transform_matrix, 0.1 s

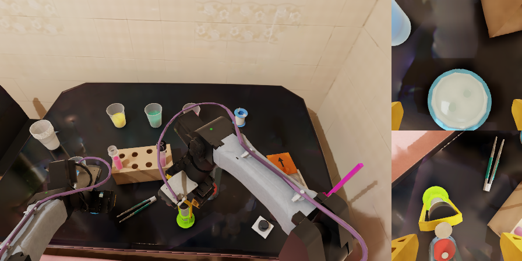R 235 20 180, -10 36 -93, 60 77 23, 68. L 256 313 51, 47 4 -88, -1 -100 -5, 93. Camera -61 -31 788, 64 4 -77, 7 -100 0
right matrix: -0.797 0.596 -0.102 0.235 0.528 0.768 0.362 0.020 0.294 0.235 -0.926 0.180; gripper: 0.068
left matrix: 0.885 -0.012 0.466 0.256 -0.034 -0.999 0.038 0.313 0.465 -0.049 -0.884 0.051; gripper: 0.093

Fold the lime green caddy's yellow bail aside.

right matrix: -0.836 0.520 -0.178 0.222 0.470 0.844 0.258 0.015 0.284 0.132 -0.950 0.176
